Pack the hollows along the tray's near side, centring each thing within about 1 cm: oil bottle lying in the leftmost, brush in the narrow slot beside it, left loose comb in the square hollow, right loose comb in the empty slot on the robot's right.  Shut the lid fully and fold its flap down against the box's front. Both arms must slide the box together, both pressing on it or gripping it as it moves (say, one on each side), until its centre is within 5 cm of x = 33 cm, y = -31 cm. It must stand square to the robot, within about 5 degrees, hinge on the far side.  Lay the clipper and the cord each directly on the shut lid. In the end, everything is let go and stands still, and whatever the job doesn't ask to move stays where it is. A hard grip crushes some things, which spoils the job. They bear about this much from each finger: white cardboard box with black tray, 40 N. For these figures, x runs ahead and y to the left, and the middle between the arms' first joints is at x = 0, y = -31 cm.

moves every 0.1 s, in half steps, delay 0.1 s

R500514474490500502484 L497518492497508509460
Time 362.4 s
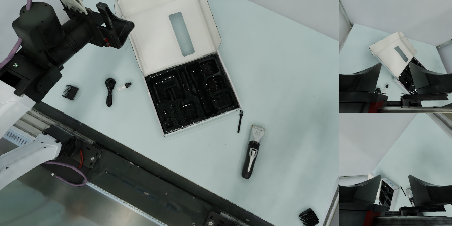C580 R612634271536543583542572444087 L468624332555529579583465455087

R501530445478498504484 L495538485493516517460
R499534437474498504489 L495544483492520522460
R495534424470496505500 L494556479490524526482
R486528421470492505500 L496564474489528530486
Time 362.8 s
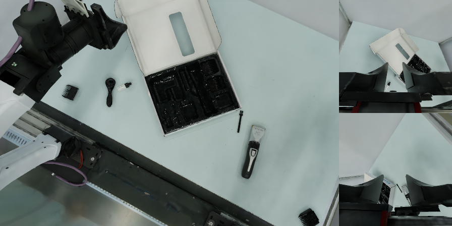C580 R614641263536554576537566435071 L467628331556535575583470452036

R482518432474490502500 L496556474492528526495
R481514428474488502500 L495560472491530528500
R485514425474488500500 L495562470491532528500
R488506433478488500500 L496556474490530526500
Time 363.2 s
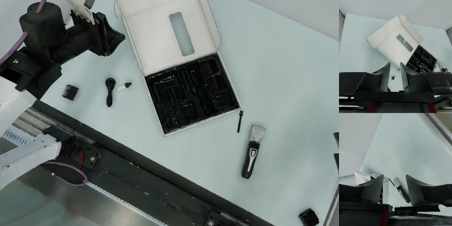C580 R613648252531568567535557426071 L466636328559546567580477445031

R490504429476488500500 L495558472491530528500
R490506429474488500500 L493558471491532528500
R491500437477488498500 L495550472492528526500
R494508430474490500500 L495552472492530526500
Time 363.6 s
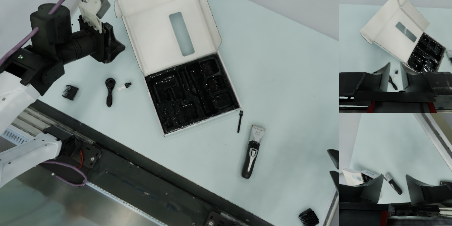C580 R612653241527577558535548420071 L465645325559557557576484437031

R495514424472490501500 L493554473491532528500
R498512431473492499500 L496548474492530524500
R499518425472492501500 L495550472490532526500
R499524423468490502500 L497548470492532526500
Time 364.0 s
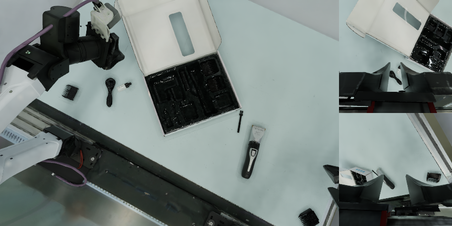C580 R612657231525584549536539415071 L463653322557566549571490431031

R498522429470492503500 L498540474494530521500
R499530423466492506500 L497542470492532524500
R498534419465492506500 L496542466490532524500
R498530427468492505500 L497538468492530522500
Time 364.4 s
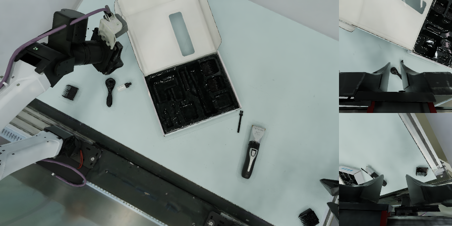C580 R612661221522590537537528411071 L462660319553575540564495424031

R497536423467492508500 L494534463490530524500
R493540426469492507500 L489528461492530524500
R492544428469494509500 L487526460492528524500
R487534445475494510500 L489518471495522519500
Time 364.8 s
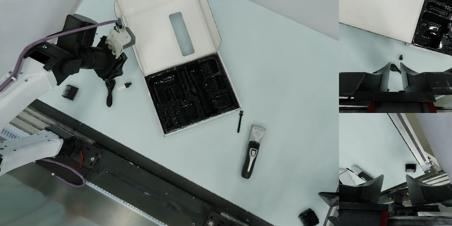C580 R613666210520595525538516409071 L461666314549582529555497417031

R488528455479494510500 L490514475495518517500
R489526461481494507500 L490512475496516515500
R487526462483496507500 L490512475494516515500
R488526466483496509500 L490510477496514513500
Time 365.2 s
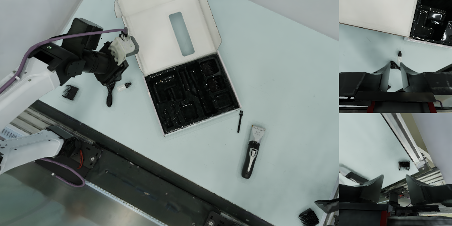C580 R612670204518597516539508408071 L459668311545586524549499413031

R493520471487498506500 L490508479496512511500
R494518475487498506500 L493508481496512511500
R494516477489498506500 L493508481495512509500
R494516477489498504500 L492510479493512509500
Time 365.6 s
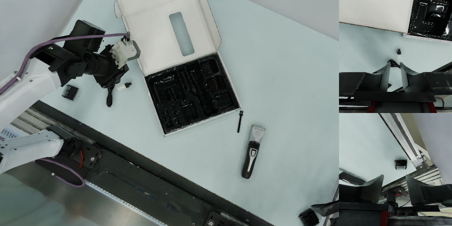C580 R612673200516598511540504408071 L458669309542588521545500411031

R494518477490498504500 L492510479493510509500
R495514483492498503500 L495508481495508509500
R498510488494498503500 L495506485495508507500
R501504494 L496506489497506505500
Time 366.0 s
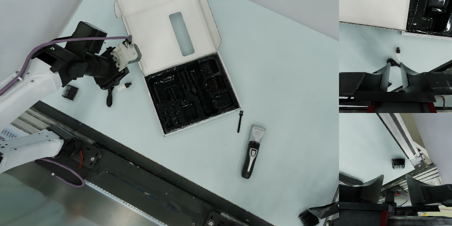C580 R611675198514599508540501408071 L458670308541589520543500410031

R499504496 L496504489497504505500
R499502496 L496504490497504505500
R499502496 L496504490496504503500
L497502494
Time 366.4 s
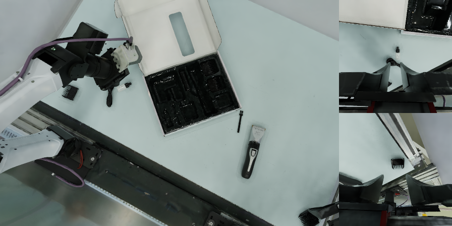C580 R611675198514599507540501409071 L458670307539590519542500409031

L499502496
hold
hold
hold
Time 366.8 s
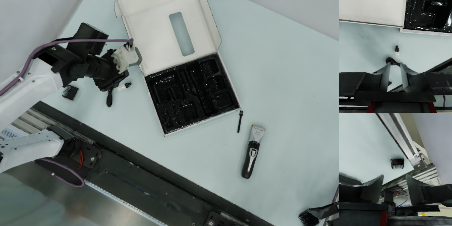C580 R611675198514599506541500409071 L457671306539591517541500409031

R510522496500492500500 L516520497500496500500
R519546493500484500500 L530540495500490500500
R521564494500484500500 L528546495500490500500
R516572497502486500500 L519540503502490498500
R515554504503490495500 L511536514505490495500
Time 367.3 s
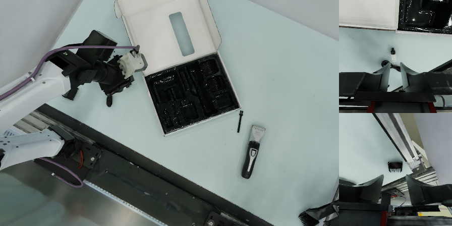C580 R612682196511599505545500411071 L460676303537592514540498408031

R515538506505494493500 L509542519507490495500
R515520507505496493500 L507546517506492497500
R512514508505498493500 L507542515506492497500
R505510507 L507524519508494497500
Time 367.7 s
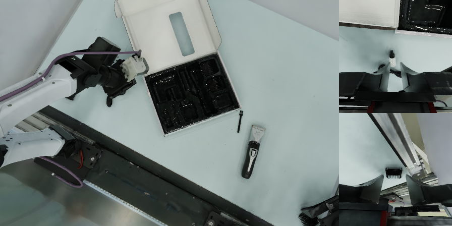C580 R613687195512599506548499412071 L460683303537592515541498409031

R501508508 L504516513506494497500
R499504508 L504506513506494497500
R501502506 L504502513506494497500
R499502506 L502500510506494497500
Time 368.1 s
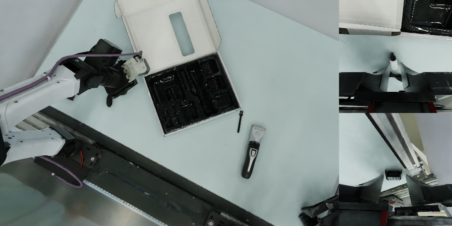C580 R614688195514599506548499412071 L461686304538591516542499409031

R499502506 L501502508504494497500
R497502507502500502462 L501502508504494497500
R497502505502500502462 L501498508504496497500
R499500504502500502472 L501496508504496499478
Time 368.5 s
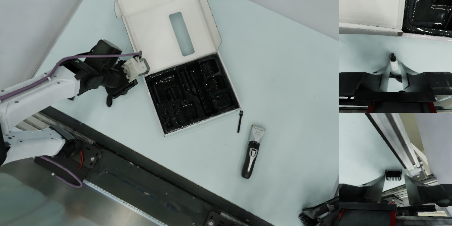C580 R614688196514599506548499412053 L461686305538591517542499409031

R498500502502500502489 L501496504502498500478
R498480502502500502489 L498498502502498500484
R498458502500500502489 L500498500500500500489
R498446502 L502468500500494500489
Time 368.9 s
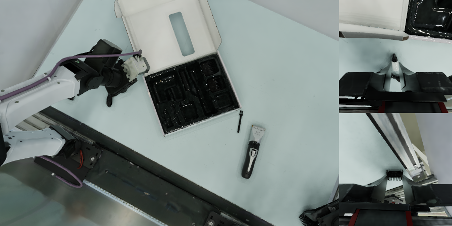C580 R614688196513599507548500412045 L461686305538591518544500410021

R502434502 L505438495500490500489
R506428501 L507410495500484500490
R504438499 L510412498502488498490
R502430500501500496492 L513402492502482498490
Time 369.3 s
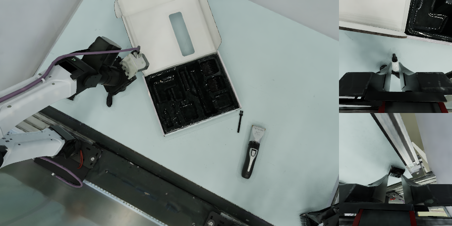C580 R614683196511599507548501412038 L462680306537590521548500412021

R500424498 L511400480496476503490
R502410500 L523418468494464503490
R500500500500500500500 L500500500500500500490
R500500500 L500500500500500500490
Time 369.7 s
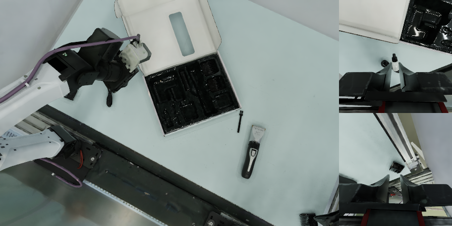C580 R615675197513599508548501412034 L467666304537589526556501417021

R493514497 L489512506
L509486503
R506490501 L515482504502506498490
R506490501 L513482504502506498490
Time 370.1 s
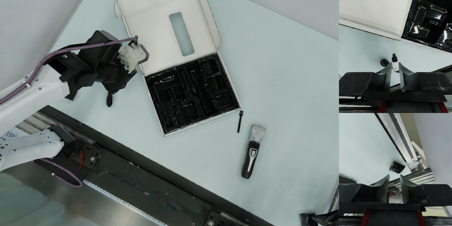C580 R614678196510599507548502412034 L463670305535590525558500418021

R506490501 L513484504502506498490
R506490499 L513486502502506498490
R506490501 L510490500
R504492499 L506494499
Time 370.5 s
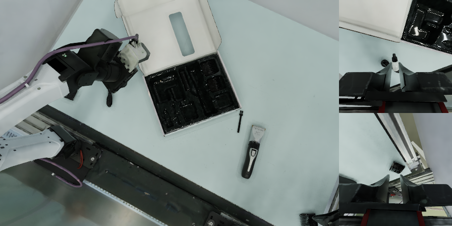C580 R614678196510599507548501412034 L464668305536590526557501418021

R502494500
hold
hold
hold
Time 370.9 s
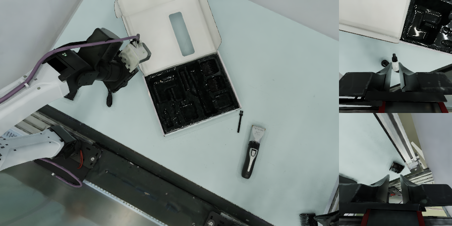C580 R614677196511599507548501412034 L465668305536590525556501417021

hold
hold
hold
R500498498503508491537 L502480498
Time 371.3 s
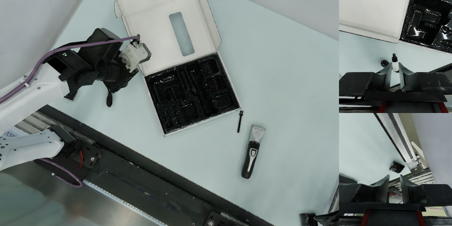C580 R614677196510599507548501412034 L465668305537590525555500417021

R500496498503516483537 L503460495
R499494496506522477527 L517458483500482500490
R499494496505526473500 L529470469498464500490
R503496493505530471500 L535488455496448503490
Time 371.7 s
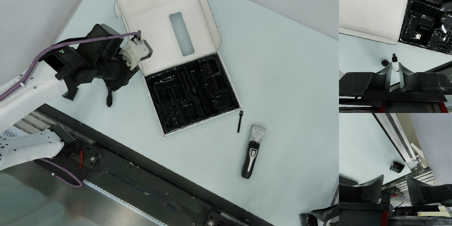C580 R614676196516598508544500410070 L468663304537589525556500417021

R507500495505532471500 L531496458498436502490
R507502495507532470500 L531496468500426502490
R507500495507532470500 L532500474502422502490
R509498494507532470500 L534502476502420502490
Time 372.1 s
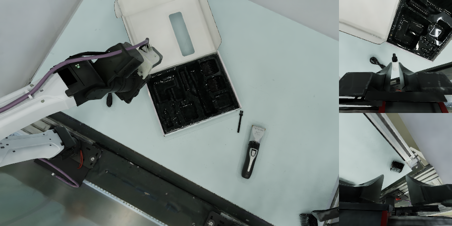C580 R613675196528595509533499406070 L475662295532590529571498429021

R511498494507534470500 L532502476504420501490
R513498494507534468500 L533500478506420501490
R513500492507534468500 L531500478506420501490
R513498494507534468500 L529500479509422503490
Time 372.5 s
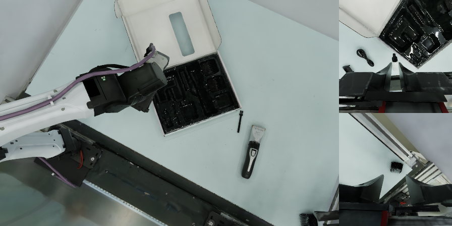C580 R613673195542590507518499402070 L485662288520591536590497456021

R513496496507534468500 L526502477509422503490
R514500498504526475500 L525500477509422505490
R514502500503518481500 L523500478509422505490
R514504500500510488500 L507500491509440505490
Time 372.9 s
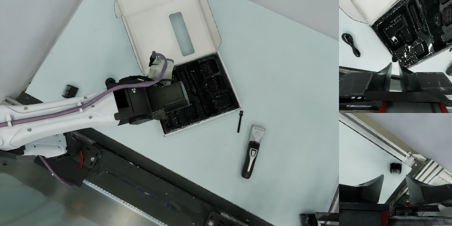C580 R613672194551586504508500400070 L492663283510592538598497481021

R512508500501508492500 L501500492511444504490
R508508501501506492500 L495500495511450506490
R508508501501504494500 L501496494511452506490
R506508501499502494500 L498500498512464508490
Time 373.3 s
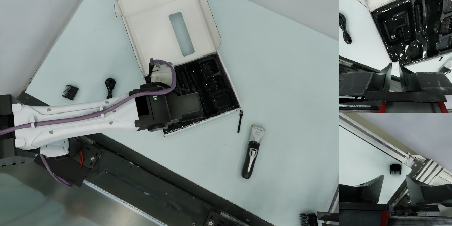C580 R614673194553585502505500400070 L497663279501592539600497504021

R506500501 L490500502512468508490
R506498501 L487498504512470510490
L489498504512472508490
L490500504512474508490
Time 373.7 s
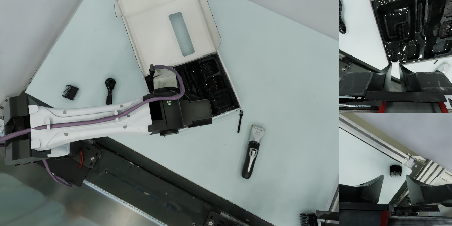C580 R615673194555584502504499400070 L499663276496592538598497518021

L488500502512476510490
L488500502512476510490
R496502499 L489498504512480510490
R496502499 L481500509512486510490
